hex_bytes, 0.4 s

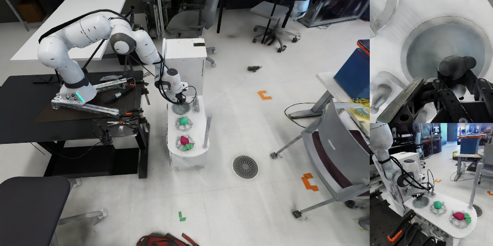R -53 1079 1006, 10 99 12, -77 0 64, 34. Camera 1137, -1 80 60, 100 1 0

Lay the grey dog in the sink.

8548119E17C68026C3FFA
